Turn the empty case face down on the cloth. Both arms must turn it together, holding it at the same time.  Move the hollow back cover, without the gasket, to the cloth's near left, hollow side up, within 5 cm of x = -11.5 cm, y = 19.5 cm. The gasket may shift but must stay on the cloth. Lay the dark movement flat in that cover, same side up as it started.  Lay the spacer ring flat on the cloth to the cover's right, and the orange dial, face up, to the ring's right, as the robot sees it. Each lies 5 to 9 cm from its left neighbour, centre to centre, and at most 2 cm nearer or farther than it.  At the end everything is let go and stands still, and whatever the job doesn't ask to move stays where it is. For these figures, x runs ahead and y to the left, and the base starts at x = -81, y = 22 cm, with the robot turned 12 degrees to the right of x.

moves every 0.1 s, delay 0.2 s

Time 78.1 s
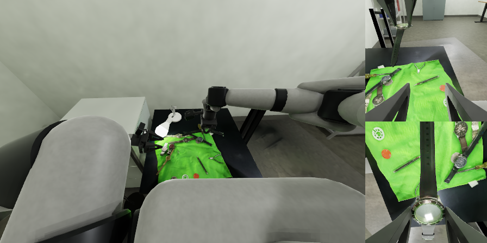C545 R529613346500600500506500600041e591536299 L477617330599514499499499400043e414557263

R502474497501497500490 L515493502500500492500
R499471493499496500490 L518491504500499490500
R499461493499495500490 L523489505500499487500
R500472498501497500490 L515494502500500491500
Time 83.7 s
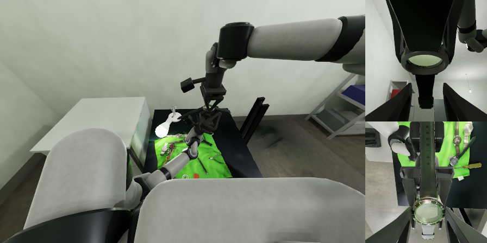C545 R525572341500600500492500600041e590508291 L537575342550414505508499400037e463601271

L499500501500500500491
L500500501500500500491
L500499500500500500491
L500500500500500500491
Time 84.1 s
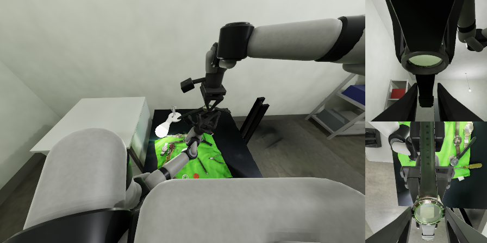C545 R525572341499600499492501600041e590508291 L536575342551414505508499400020e463601271

L500499500500500500491
L500499500500500500495
L500500500500500500495
L500499500500500500495
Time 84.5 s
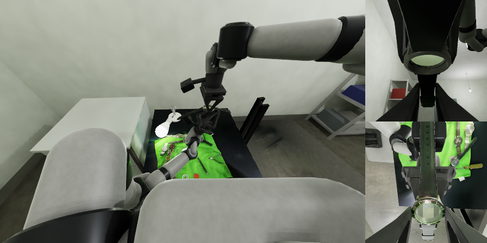C545 R525572341499600499492501600041e590508291 L536575342551414505508499400019e463601271

L500499500500500500505
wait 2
R500499501500500504490 L500501500500500503500
R500499501500500509490 L500502500499500506500
R500499500499500516490 L499504499499500511500
R501500499498501519490 L499506498499501514500
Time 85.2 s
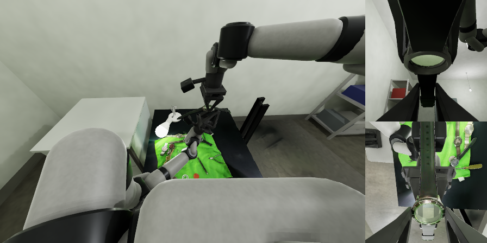C545 R525572341497600499491500600041e592509290 L536575342553415505509500400019e462600271

R502501499498501521490 L500508497499502516500
R502501499498501521490 L499508497499501516500
R502501499497501521490 L499507496499501516500
R502502499497501521490 L498507496499502515500
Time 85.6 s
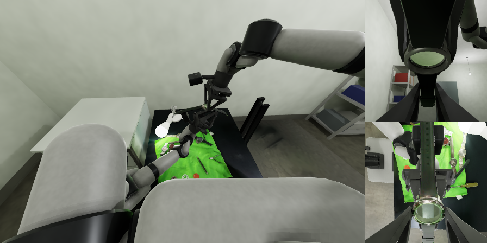C545 R524572341471596498491499600041e602516286 L535577343567426507510500400019e452596272

R502501499498501521490 L498506496499502515500
R502501498498501520490 L498506496498502516500
R502501498498501520490 L498505496499502516500
R501500499498501521490 L497504496499501515500e477479500
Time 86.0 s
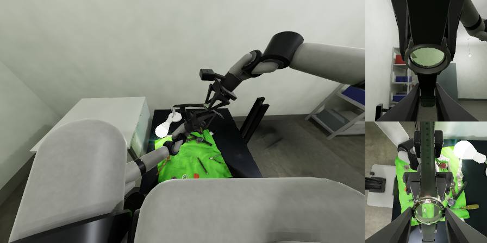C545 R525572341442581495490500600041e612523278 L533580342582443508510499400019e440588273

R501500499497501521490 L497504496499501515500e479479499
R500500499497501521490 L496503496499501515500
R500500500497501522490 L496502498499501515500
R501499499497501522490 L496502497499501515500
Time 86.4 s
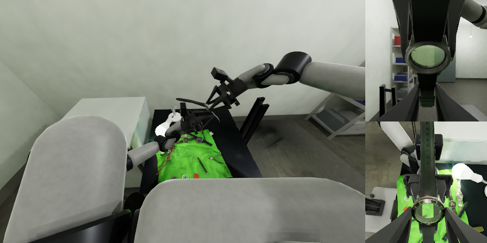C545 R525572341424565493490499600041e616527273 L532581342591459509510499400019e432580274

R501500499497501521490 L496502496499501515500
R500499499497500521490 L496501496499501515500
R499499500497500522490 L495500497499501515500
R500499500497500522490 L495500497499501515500
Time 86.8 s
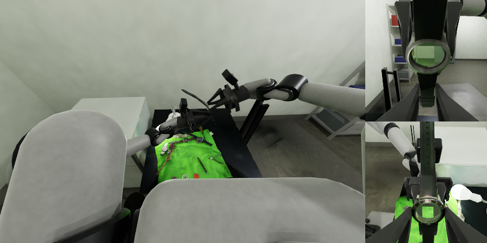C545 R525572341409541492491499600041e618533271 L529583342597479509510499400019e425570274

R499498500497500522490 L495499496499501514500
R499498500497500522490 L496498496499501514500
R500498500497500522490 L496498497499501515500
R500498500497500522490 L496498497499501515500
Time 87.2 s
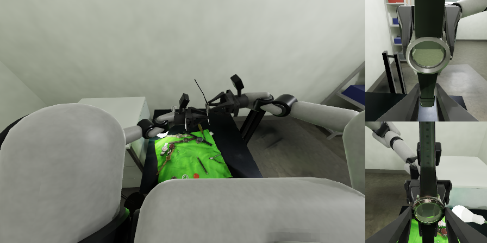C545 R525572341401513491491499600041e618542271 L527584342600499510510499400019e420559275

R499497500497500522490 L496496497499501514500
R499497499497500523490 L495496496499501514500
R499496499497500523490e489541498 L496495496499501514500
R499496500497499523490e486542497 L496495497499501514500
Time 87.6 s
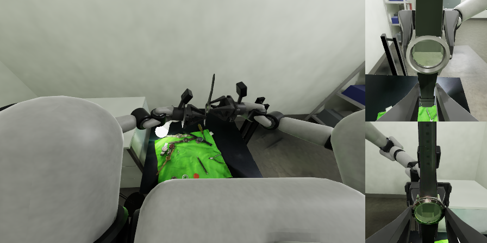C545 R525572341402485491491499600041e616554271 L524584342598520509510500400019e418549275

R499496500497499523490 L497495497499501514500
R499497500497500523490 L497495496498501514500
R499496500498500523490 L498493496499500513500
R500496500498500524490 L498493496499500513500e502485503
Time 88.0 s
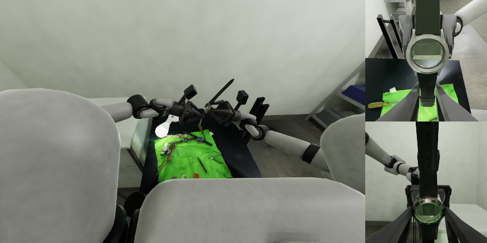C545 R525572342410457492491500600041e611569271 L521583342591540508509500400019e417540275

R499496499498499523490 L499494496498501513500
R500495500498500523490 L500492496498501513500
R500495500499500523490 L500492497499501514500
R500495499499500523490 L500491497499501514500
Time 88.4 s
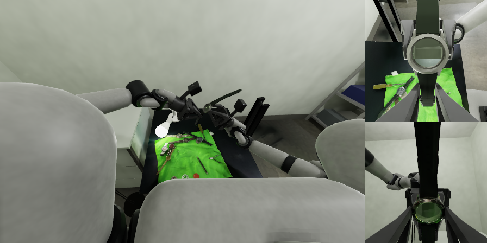C545 R525573342426433494491501600041e602582269 L519582341581557508510500401019e418533276

R500496499499499523490 L501492497499502513500
R500496499499499523490e463530490 L502493496498502513500
R500496499499500523490e460529489 L502493495498502514500
R500497498498500523490 L502494494498502514500
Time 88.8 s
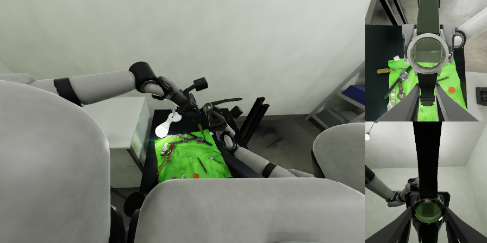C545 R526572342451413496491500600041e589594268 L517579342567574508511501401019e422527280

R501498499498499523490 L502494495497502514500
R501498500498499523490 L502494496498501514500
R501498499499500521490e461515491 L503495495498501512500
R501498499499500518490e463513489 L503496495498502510500
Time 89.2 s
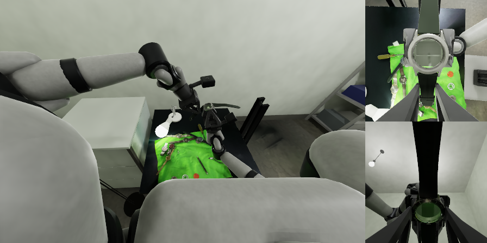C545 R526572342478402498492500600041e576603264 L516577342550586506510501401019e427521284

R500498499500499510490 L505497496498502505500
R500498499500499504490 L504500495
R501498499 L504500496
R501499499 L504500496
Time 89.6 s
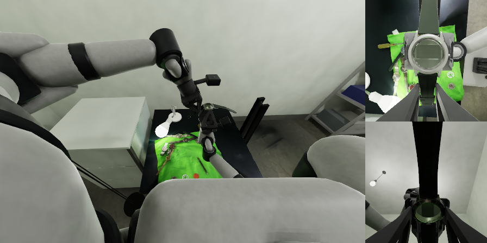C545 R526572342493400500492500600041e566606262 L516576341542591506510501401019e431518287

L503500496
L503500496
R501499499 L503500497
L503500497
L502500497
L501500497
L501500497
L501500498
L501500498
R500499500500500500526 L501499498
R500499500500500500526 L501499498
R500499500500500500524
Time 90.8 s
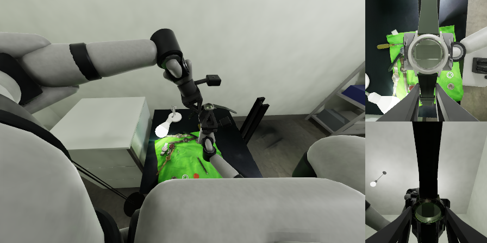C545 R527572342494400500492500600041e566606262 L516576341542591505510501400019e431518287

R500499500500501500506 L497498506
R501499501 L496498507
L497498505
L498498504
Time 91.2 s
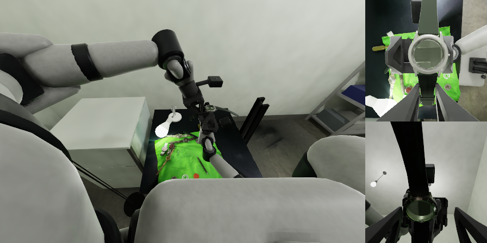C545 R526572342494400500492500600065e566606262 L517576339543590502508498400019e431518287

L499499503
L499499502
R506507501501500492500 L499499502
R512515501501500485500
R518520501501500480500 L493498501
R520522501501500479500e526494494 L487498500
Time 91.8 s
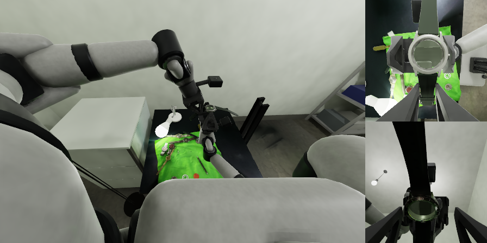C545 R527573342489401498491499600065e568606262 L517576340543590502508499400019e431518287

R522519500501499479500e524493494 L482498499
R526519501501500480500 L484497495
R526519500501500480500 L485498495
R527518500501500481500 L485500496
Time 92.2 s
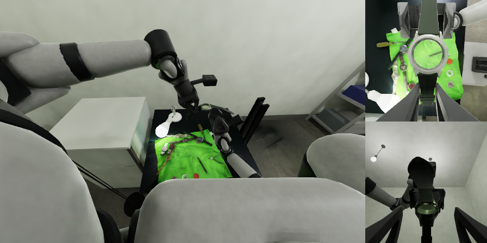C545 R535579343462408496492499600065e579604261 L512576341543590504510500400019e429517284

R526520499501499481500e534497499 L486506496
R526522499502499480500e537498501 L487511496
R528521501502500479500 L491523496
R527519502502501480500 L493530497
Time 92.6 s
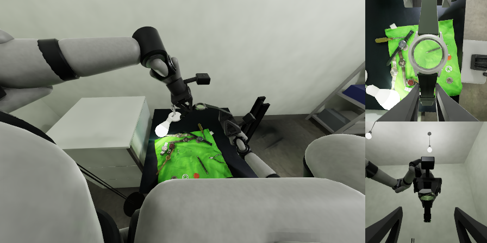C545 R545585343440420496492501600065e589600260 L507575340543590503510499400019e426516280

R523518501500504482500 L496534496
R521517501499508483500 L496538497
R516514501498509485500 L498539499500498500500
R514513500498508487500 L501539501500496499500
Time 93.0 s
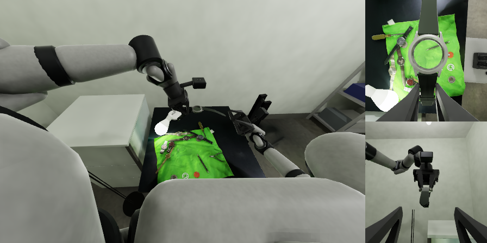C546 R556590343421439497496500600065e601596257 L506584338543590504509500400019e426521277

R513513500498507489500 L502540501500496499500
R508508500499505493500 L503526499
R508507500499505493500 L503525499499498499500
R509508500499506491500 L504530502500496499500
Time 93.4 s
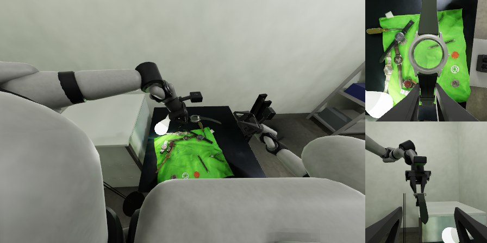C546 R559596346412453507507502600065e605594256 L502602341543590505514499401019e422532282

R514510501499507489500 L505539503500495499500
R509508500499504492500 L504530498499497499500e501525506
R508508500499504493500e510488496 L505527499499497499500e501525505
R509509501499506491500 L504531502500496499500
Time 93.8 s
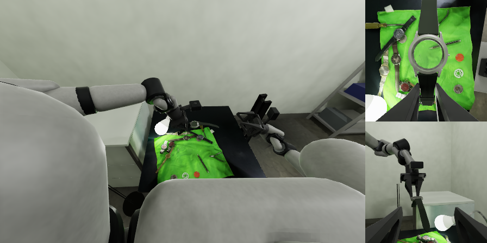C546 R563598347408463514514501599065e609591254 L503614342543590508520499402019e423539284

R513509501499507489500 L505538502500495499500
R508509499499504493500 L502529500499497500500
R504506499499502497500 L505527499499497499500
R501503500 L506531501500496499500
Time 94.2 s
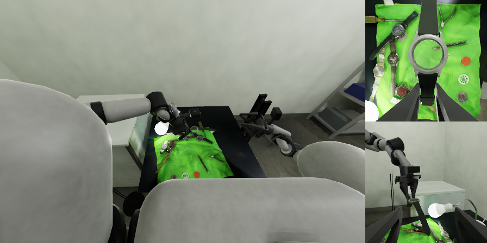C546 R566600347406473520521500598065e612587252 L503623343543589511525500403019e424547285

R500502500 L505538503501495499500
L505528499
L505527499500498499500
R501502500 L505532501500497499500
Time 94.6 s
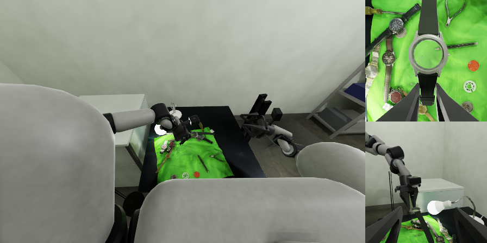C546 R567601347406474521522500598065e613586252 L504635344543589514531500405019e426556286

L504538503500495499500
L505527498499497498500
L505525499
L502530502
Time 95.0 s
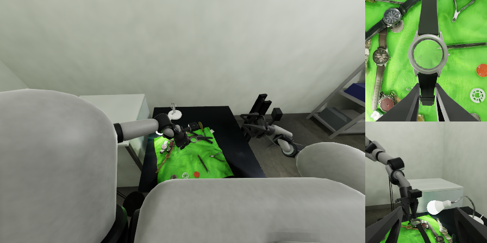C546 R567601347406474521522500598065e613586252 L505649343543589515535499407019e428564287

L501532500
Re502496502 L502533494497500503500
Re502496502 L502531496497500506500
L503520496497501505500e511515502
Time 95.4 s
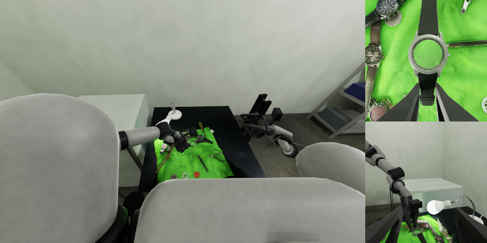C546 R567601347406475522523499597065e613586252 L504660345542589517536501407019e431570287

L500514496495501509500
L496514494493500515500
L498514495493501518500
L500511497493502516500
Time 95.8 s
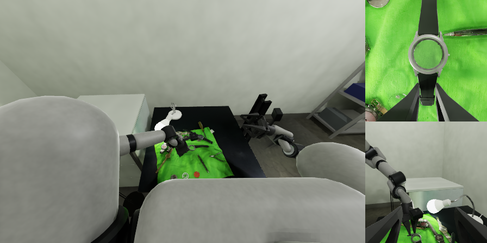C546 R567601347406475521522500597065e613585252 L502668344528595511537500407019e437575290

L499507498495501510500
L498508497496500510500
L495510495495500512500
L498509495494501512500
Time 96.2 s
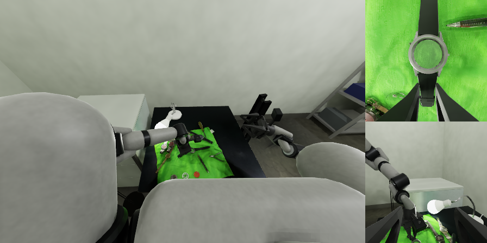C546 R567601347406475521522500598065e613585252 L501672344511599505536501407019e447575295

L502504496496501507500
L501504497497500507500
L498506497496500509500
L498507497495500510500
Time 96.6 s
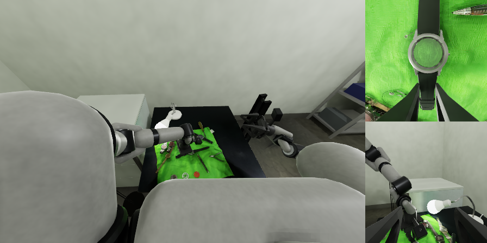C546 R567601347406475522522500597065e613585252 L499674343498600500536501407019e454576298

L500505497496500508500
L500503497497500505500
Re502497502 L500502497
Re502497502 L500501497
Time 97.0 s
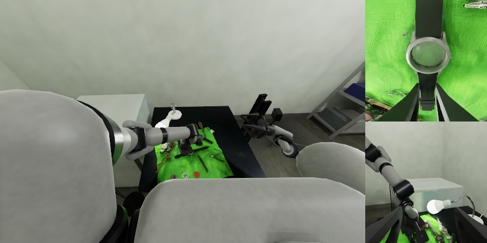C546 R567601347406475522522500597065e613585252 L499676343488599497535501406019e460576300

L499501497
L499501496
L499502496
L500502497
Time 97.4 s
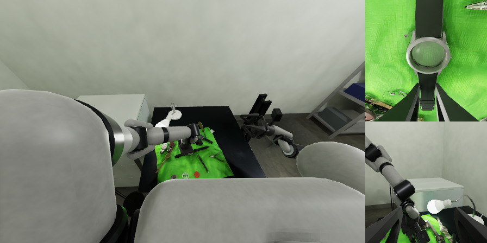C546 R567602347406475522522500598065e614584252 L499676343487599496535501406019e461575301

L500501498
hold
hold
hold
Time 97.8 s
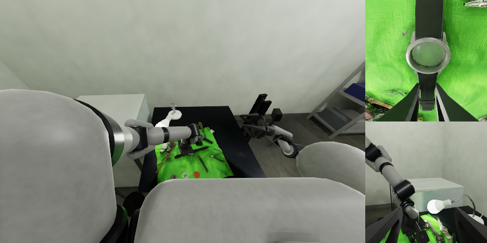C546 R567602347406475522522500598065e614584252 L499676343487599496535501407019e461575301

hold
hold
L500501500500500500519
L500501500500500500519
L500501500500500500514
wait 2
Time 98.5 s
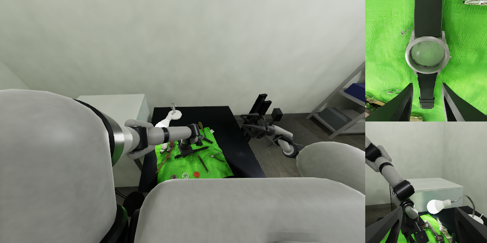C546 R567602347406475522522500597065e614584252 L498676342487599495535500406037e461575301

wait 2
L500482500
L499464500500501499500
L494456500502505492500
L484459500504508487500
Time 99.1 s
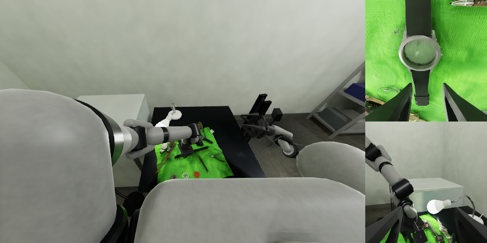C546 R567601347406475522522500597065e614584252 L500672341488599494535499406038e458574300

L477465495503509486500
L476466494502508486500
L481464493502509485500
L481462496503509485500
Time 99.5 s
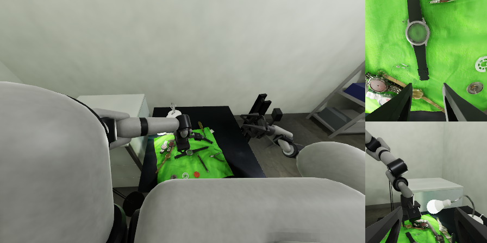C546 R567601347406475522522500597065e614584252 L497655339505600498523497403038e441561297

L481463494503509485500
L481463494503509485500
L481463494503510485500
L481463494503509485500
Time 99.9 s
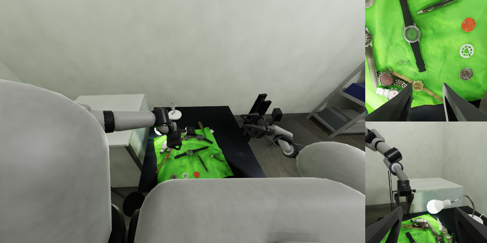C546 R567601347406475522522500597065e614584252 L491638335530595499507497400038e425545285

L487477498502505491500
L492491502
L501499502
L502499502
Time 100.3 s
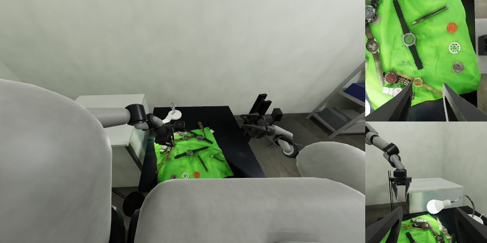C546 R567601347406475522522500597065e614584252 L486629333542591498499498400038e418537275

L501499502
L501499502
L501500502
hold
hold
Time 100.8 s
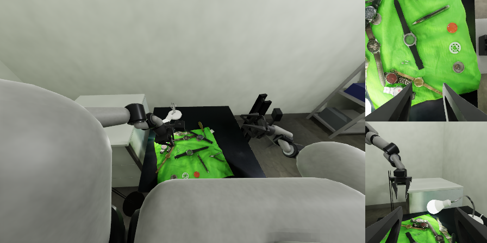C546 R567601347406475522522500597065e614584252 L486629333542591498499499400038e418537275

hold
hold
hold
hold
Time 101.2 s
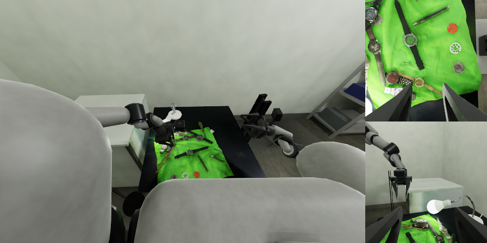C546 R567601347406475522522500597065e614584252 L486629334542591498498499400038e418537275

hold
hold
hold
hold
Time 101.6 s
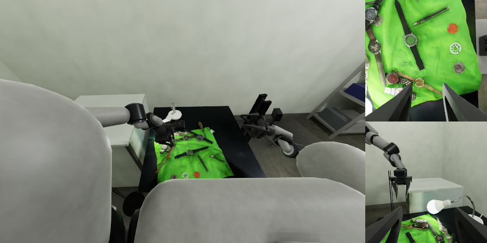C546 R567601347406475522522500597065e614584252 L486629334542591499498499400038e418537275

hold
hold
hold
hold
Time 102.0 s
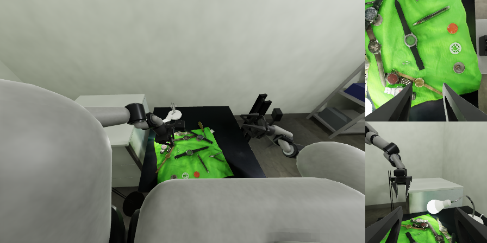C546 R567601347406475522522500597065e614584252 L486629334542591499498499400038e418537275

done
